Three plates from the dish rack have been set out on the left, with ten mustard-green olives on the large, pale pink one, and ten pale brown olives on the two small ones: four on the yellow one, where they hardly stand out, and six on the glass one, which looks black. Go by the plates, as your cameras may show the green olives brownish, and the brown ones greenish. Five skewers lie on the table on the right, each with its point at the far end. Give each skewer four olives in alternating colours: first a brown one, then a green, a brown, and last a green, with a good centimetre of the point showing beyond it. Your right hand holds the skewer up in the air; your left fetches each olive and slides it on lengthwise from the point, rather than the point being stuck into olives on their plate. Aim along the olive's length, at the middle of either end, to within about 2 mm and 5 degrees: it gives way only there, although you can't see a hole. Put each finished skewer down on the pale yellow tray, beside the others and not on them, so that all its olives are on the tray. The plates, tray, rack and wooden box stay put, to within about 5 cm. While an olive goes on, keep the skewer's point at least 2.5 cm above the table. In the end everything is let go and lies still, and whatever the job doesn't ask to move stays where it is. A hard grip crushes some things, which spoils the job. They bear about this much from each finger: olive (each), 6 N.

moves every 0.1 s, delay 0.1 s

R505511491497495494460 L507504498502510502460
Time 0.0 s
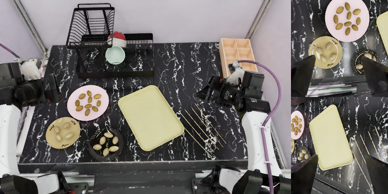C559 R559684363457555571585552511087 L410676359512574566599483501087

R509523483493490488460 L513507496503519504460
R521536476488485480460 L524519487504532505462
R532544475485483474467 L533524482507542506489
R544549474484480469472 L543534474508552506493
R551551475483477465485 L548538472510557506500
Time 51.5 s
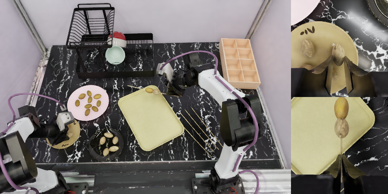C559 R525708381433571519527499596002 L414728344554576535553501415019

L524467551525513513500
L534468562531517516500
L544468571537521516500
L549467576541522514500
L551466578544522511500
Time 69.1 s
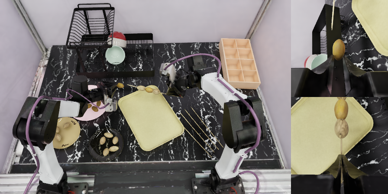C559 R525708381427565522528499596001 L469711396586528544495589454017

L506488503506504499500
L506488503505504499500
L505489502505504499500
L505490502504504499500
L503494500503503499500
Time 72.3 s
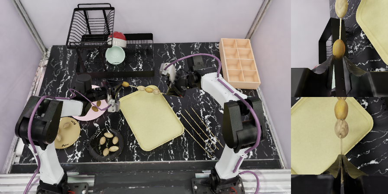C559 R525708381427565522528499596001 L475707395589524538493591460017

L508503498498496499500
L505503499498496499500
L501503500499497499500
L499503499
L499503499
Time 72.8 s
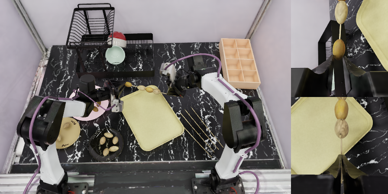C559 R525708381427565522528499596001 L478707395589524539493591459016

L499503498
L499503498
L499503498
L499503498
L499503499
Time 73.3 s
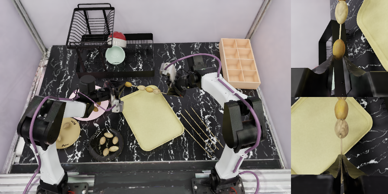C559 R525708381427565522528499596002 L478707395588523540494591460016

L499503499
L499503499
L499503499
L499503499
L499502499
L499502499
L499502500
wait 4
L499501501499499501500
hold
L502500501499498500500
L505499501500497500500
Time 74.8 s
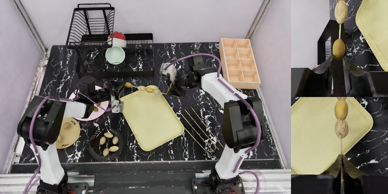C559 R525708381427565522528499596001 L478708394588524540494591459016

L514499498
L522498494501499500500
L526497491
R498498501 L528495489502504499500
R496498502 L525494489502506498500
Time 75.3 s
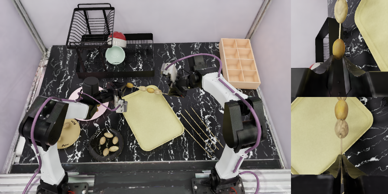C559 R527708381429566522530500595001 L480710395585527546495590457016

R495497502502498502500 L523492489502507497500
R494497502502498502500 L522492488502508496500
R494497502502498502500 L522491488502508496500
R495497502 L522491488502509496500
R495497502 L522491488503509496500
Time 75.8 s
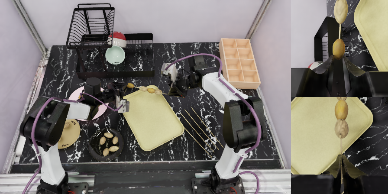C559 R527708381429567522530500595001 L480710395584528547495590456016

R495497502 L521490488503509497500
R495497502 L519490489503508497500
R496498501 L512490493503507497500
R497499498 L504490498503504497500
R498500498 L502491500503503498500
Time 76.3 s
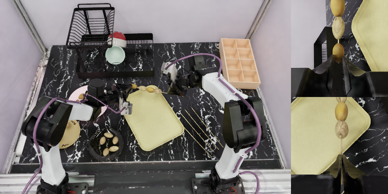C559 R526708382428565524529498596001 L485710392586527543494590456016

R498500498 L501491500503502498500
R499500497 L499493502
R503502497 L493497508502496501500
R507503498497502498500 L488500511501493502500
R508504499498503497500 L488502511500492502500
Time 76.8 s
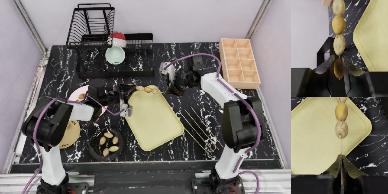C559 R523707382425563522527497596001 L489708389591522535493591459015

R508504499498502497500 L490502510500493502500
R508504499498502497500 L490502510500493502500
R507504499498502497500 L491502509500494502500
R505504498498502497500 L491502509500494502500
R505504498498502497500 L491501508500494502500
R505505498498502497500 L492501508500495502500
R505504498498501497500 L493501507500495502500
R505504498498501498500 L494500505500497501500
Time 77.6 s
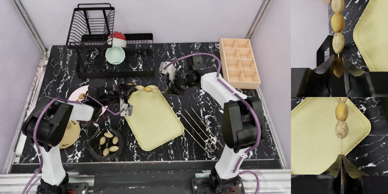C559 R523706382426563523527497596001 L489708389590523537494591459015

R504504498 L495499505
R503504498 L496498503
R503504499 L497498503
R502503499 L497497503
R502503499 L497497503
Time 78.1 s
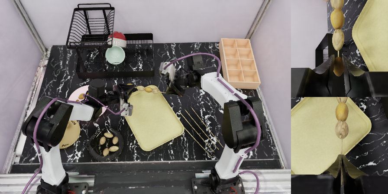C559 R524706382426564522527498596001 L488709390589524538493590458015

R502503499 L497497503
R502502499 L498496503
R501502499 L500496501
L503495500
L503495499
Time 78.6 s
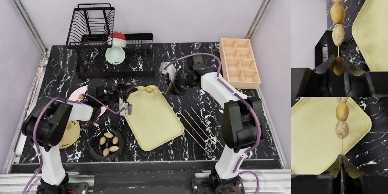C559 R524707382427565522528498596001 L487709391588525540494590457015

L503495499
L503495499502501499516
L503495499502501499515
L503496499502501499511
R498500501 L505497498
R497499501 L506497497
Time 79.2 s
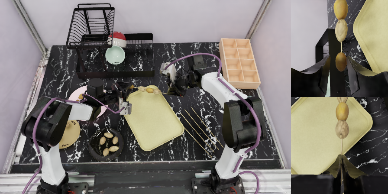C559 R525707381427565522528499596001 L486709392588525541494590457031

R497499501 L506497497
R497500500 L506498497
R497500500 L505498496
R497500500 L505499496501503500500
R498500500 L503500496
L498502498500502502500
L492503501501501503500
L484503504501500504500
L476504507500499505500
L470505509499498506500
L470506509499497506500
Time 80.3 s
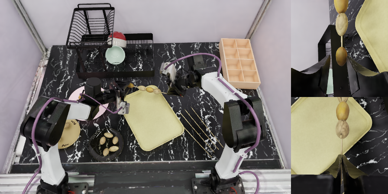C559 R525708381427565522528499596002 L481708394586525544493592461031

L475508505497498506500
R498495505503500501500 L480515500494500505500
R497492507504500501500 L485520496491501505500
R498492507505500501500 L489521495491501504500
R498493507504500501500 L497521490490503503500
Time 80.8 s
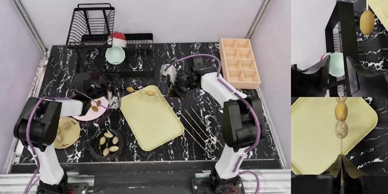C559 R526709379428567519528502596001 L470704401582525552492594468031

R498493507504500501500 L502520488490504502500
R498493506504500501500 L504519487490504501500
R499494505503500501500 L504518488490504501500
R499494504 L504518488490504501500
R500495502 L504518488490504501500
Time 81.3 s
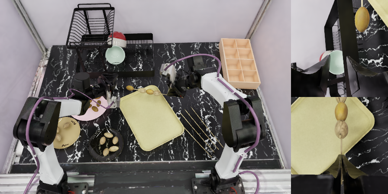C559 R525709381428566521528500596001 L469705401581526552490594467031

R499496501 L504517488491504500500
R499496501 L504514489492503500500
R499496501 L503511491494503500500
R500496501 L502509493496502500500
R500496501 L502506495
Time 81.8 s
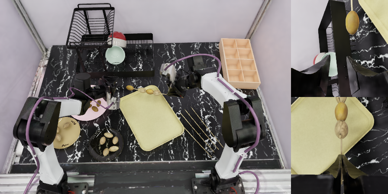C559 R525709381428566521528500596001 L470708399582530549489592462031

R499496501 L501503497
R499497500 L500503498
R500498500 L500503499
L500503499
L500503499
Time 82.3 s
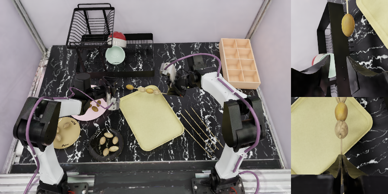C559 R525708381427565522528499596001 L470709399583530548489591461031

L500503499
R499499499 L500502499
L500502499
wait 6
L501496503502499497495
L502493504503499495495
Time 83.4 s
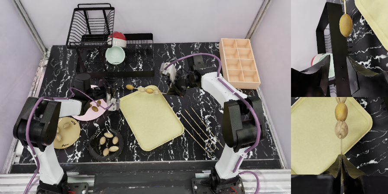C559 R525708381427565522528499596002 L470709398583531547489591461030

L503501504501499493495
L504511503498498492495
L506521500495498492495
L508528497493498493495
L513519496494498495495
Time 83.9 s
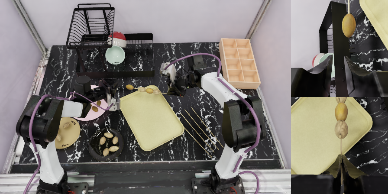C559 R525708381427565522528499596002 L470710399583525550495592462021

L520510495496499496495
L522503495498499498500
L521503496498499499500
L513506498498498499500
L507506500497497500500
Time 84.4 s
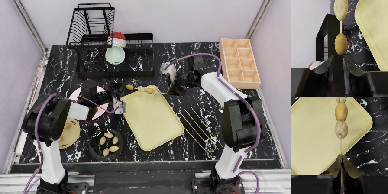C559 R525708381427565522528499596002 L478712396585523547497592460016

L503506501498497499500
L503506501498498500500
L502506501
L503505501
L503506501
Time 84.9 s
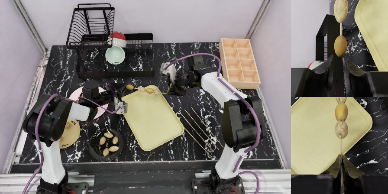C559 R525708381427565522528499596002 L479712396585523548498592460016

L502506501
L502505501
L502504501
L500502502
L498500503
L498499503
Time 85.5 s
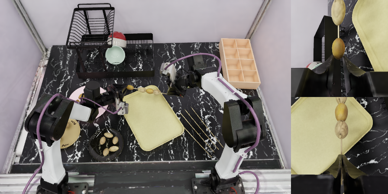C559 R525708381427565522528499596001 L480714395585524547498591458016

L498499503
L498499502
L499499502
L499499502
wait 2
L501498501
R499499501501500501500 L502498500500501499495
R497497501502500503500 L503498499500501499495
R496497501502499503500 L506496498500502499495
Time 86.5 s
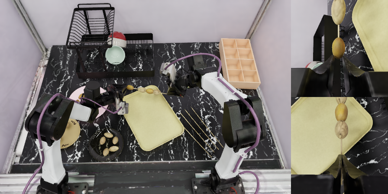C559 R525708381427565522528499596001 L480714396585524548498591458015

R495497500502499504500 L509496497500502499495
R495498500502498504500 L515495494500502499495
R495498499501498504500 L523494491500503499508
R494499498501498504500 L529494487501505498500
R494498498501498504500 L534492484501507498500
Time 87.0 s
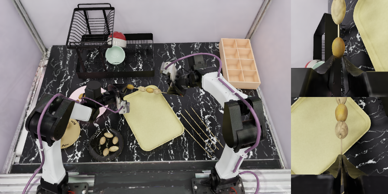C559 R526707382427565523528498596001 L480714397583524551499591458013

R492498497501497504500 L533492483501509498500
R491499497501497504500 L532491482501510497500
R492500497501497503500 L526491485501510497500
R492501497500498503500 L522491486501510497500
R493500497500498503500 L522491486502510497500
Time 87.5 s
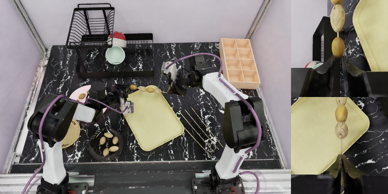C559 R526707382427564524529497596001 L483714396582525552499590457013

R493500497500498503500 L523491485502510497500
R493499497500498502500 L523490485502511497500
R494498497 L522490485502510497500
R497500497 L517491489502509497500
R500501498 L509491494502506497500
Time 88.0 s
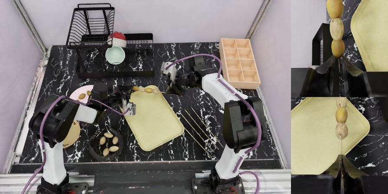C559 R524706382424561523527497596001 L487714394584525549498590457013

R500502498 L507491496502505498500
R501502498 L506492496502504498500
R501502498 L506492497502504498500
R501502499 L505492497502504498500
R500502499 L505492497502504498500
R500502499 L505492497502504498500
R501502499 L505492497502504498500
R500502499 L505492497502504498500
R500502499 L505492497502504498500
R501502499 L505492497502504498500
R500502499 L505492497502504498500
R502503499 L504493498502503499500
R503504499498501498500 L503495499501502499500
R504504498498501498500 L501496499
R506505498497502497500 L500498500501501500500
R506506498497502497500 L499498498500500500521
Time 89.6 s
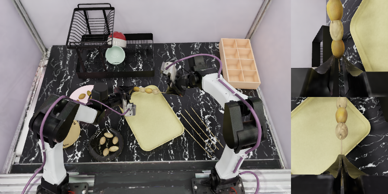C559 R524706382424561523527497596001 L487714393585525547498590457013

R507506498497502497500 L498498497500500500521
R507505500498503497500 L493499492498498501516
R514506506499506496500 L476503495496491503500
R518504516501511496500 L457509491490483506500
R519502523504516497500 L444517483483479508500
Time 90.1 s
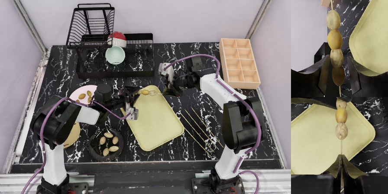C559 R520705380421559519523499597001 L494711386591521536496591458034

R522503522506525500500 L427526477474473511500
R526505519507534501500 L414535476466467513500
R533511506508545503500 L399541476460462514500
R537514501510553505500 L391546473456458514500
R538520491510556507500 L387549468453458513500
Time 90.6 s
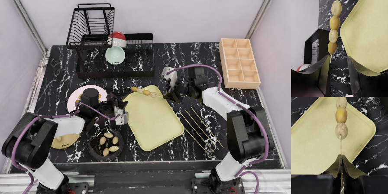C559 R521709375424554536543500591002 L479706375585531543501580440034

R537521490512558508500 L387552462451458512500
R532518495513552508500 L389553458450459510500
R529515500513547507500 L391553453449460508500
R527511513512539505500 L394550452450461505500
R527510520512534503500 L397540454452462501500
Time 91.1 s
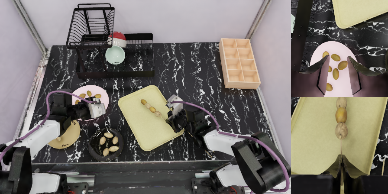C559 R523725355439549562573503568002 L447711368566553553527549417034

R528510526510529500500 L405532459458463498500
R529514525507526498500 L413530461461465496500
R528510524506523497500 L431535463464470495500
R527506523506521496500 L445538464466475494500
R527503522505519496500 L465534467472482496500
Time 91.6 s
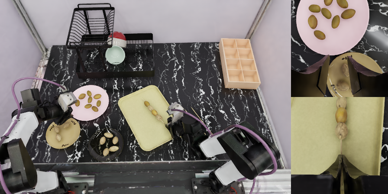C559 R523732354445546570580504560002 L416715364551567555560518422034

R528502521505518495500 L477530469477486498500
R528502521504518495500 L485524471482490500500
R528502520504518495500 L485521473484491502500
R529503520503518495500 L485520474485492502500
R528503520503517495500 L485520474485492503500
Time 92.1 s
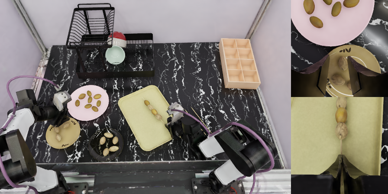C559 R523732355446545571581504558002 L413718363550569552566507425034

R526503517503516495500 L485520475485493503500
R524501516503515495500 L484520475486493503500
R522501513503513495500 L485519476486493503500
R518501510502511496500 L488516480489495504500
R512501507502507497500 L492512485491497504500
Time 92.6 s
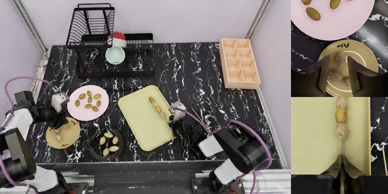C559 R527732358454545577586501551002 L411721360549572549569502428034

R508501504501505498500 L495510489494498504500
R505501502500503498500 L496507493496499503500
R503501500 L497504496
L499503498
R499501498
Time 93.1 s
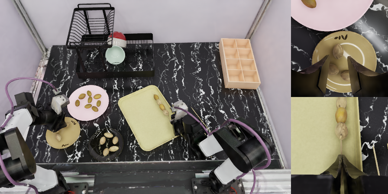C559 R530732360460544580589498546002 L409723356545577545571499430034

R498501498
R498501498
R498501498 L500499502
R498501498 L500499502
R498501498 L500499502
R498501498 L500499502
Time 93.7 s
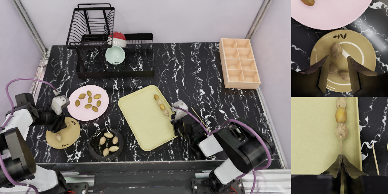C559 R530732360460545580589498545002 L409724356545577544571499430034

R498501499 L500499502
L500499502
L501499502
R499501499500499500517 L501499502
R499501500500499500517 L501499502
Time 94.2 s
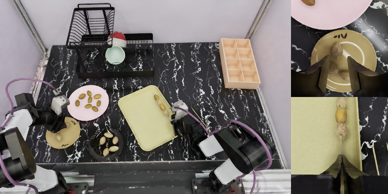C559 R530732359460545580589498545002 L409724356545577545571499430034

R499501500500499500514 L501499501
L501499501
hold
hold
hold
R500502499499500500500
